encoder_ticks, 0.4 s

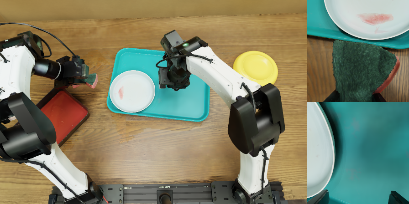R joints 27 123 100 -62 -14 26, 374 -13 81, -1 26 -97, 6 -96 -26, 43. L joints 20 120 99 -75 33 111, 393 290 126, 11 -54 -83, -99 -1 -13, 27. Camera 66 35 788, 33 1 -94, -2 -100 -1
2358,3442,3184,1343,1890,2342,43,2271,3412,3178,1198,2425,3313,27

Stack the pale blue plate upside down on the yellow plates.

2378,3456,3238,1363,1827,2464,44,2272,3412,3178,1198,2425,3313,0
